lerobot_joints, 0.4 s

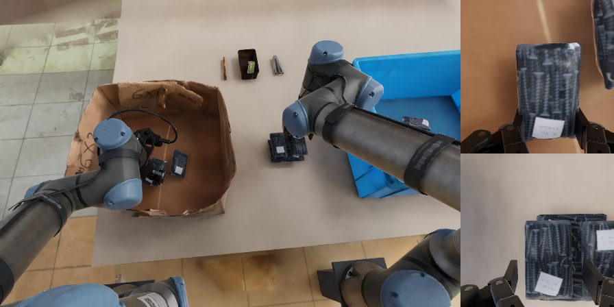R joints -63 -105 -108 -70 97 -154, 471 -223 95, -26 -1 -97, 1 100 -1, 65. L joints -80 -93 -137 -42 89 31, 384 280 39, -3 -2 -100, -36 -93 3, 47. Camera 119 55 835, 39 -5 -92, -9 -100 2
{"right_j1.pos": -62.9, "right_j2.pos": -105.3, "right_j3.pos": -107.9, "right_j4.pos": -70.5, "right_j5.pos": 96.6, "right_j6.pos": -154.2, "right_grip.pos": 74, "left_j1.pos": -79.7, "left_j2.pos": -92.7, "left_j3.pos": -136.8, "left_j4.pos": -42.3, "left_j5.pos": 89.1, "left_j6.pos": 30.5, "left_grip.pos": 54}

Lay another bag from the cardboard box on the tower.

{"right_j1.pos": -62.9, "right_j2.pos": -105.0, "right_j3.pos": -107.8, "right_j4.pos": -70.8, "right_j5.pos": 96.6, "right_j6.pos": -154.2, "right_grip.pos": 74, "left_j1.pos": -79.9, "left_j2.pos": -91.8, "left_j3.pos": -136.4, "left_j4.pos": -43.3, "left_j5.pos": 89.1, "left_j6.pos": 30.4, "left_grip.pos": 8}
